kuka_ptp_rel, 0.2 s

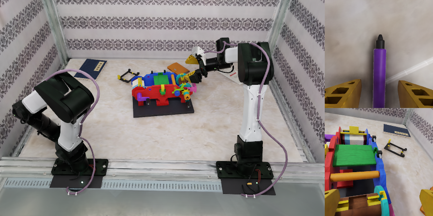R joints 6 114 80 -19 -66 -61, 431 -106 152, 15 93 -34, 98 -9 18, 88. L joints 60 68 28 -49 22 89, 128 407 20, 32 -16 -93, -47 -88 -1, 37. Camera -534 -14 820, 73 2 -69, 2 -100 0

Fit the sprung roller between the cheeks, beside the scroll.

R: PTP_REL {A1 -0.01, A2 -0.09, A3 -0.14, A4 0.24, A5 -0.14, A6 -0.18}
R: GRIP(87.7)
L: PTP_REL {A1 0.03, A2 0.37, A3 0.20, A4 0.04, A5 0.01, A6 0.12}
L: GRIP(38.0)
